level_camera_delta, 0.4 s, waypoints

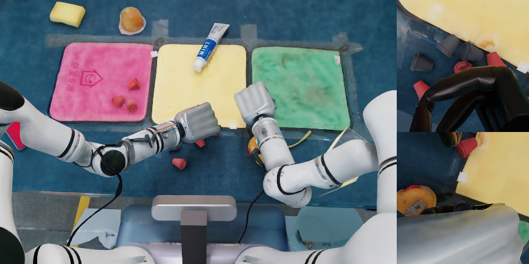R 123 805 412, -5 99 15, -32 -16 93, 26, tips -9 96 122, -22 118 147, -26 80 93, -40 82 78, -56 82 70. L -13 822 358, 0 100 -1, 92 0 40, 46, tips 13 92 128, 31 130 147, 28 79 83, 42 83 73, 66 79 80. Camera 874, -2 91 41, 100 2 0

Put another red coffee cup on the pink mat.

R550500520500500500488t500500500i500500500 L500528500501500500499t500500500i500499500
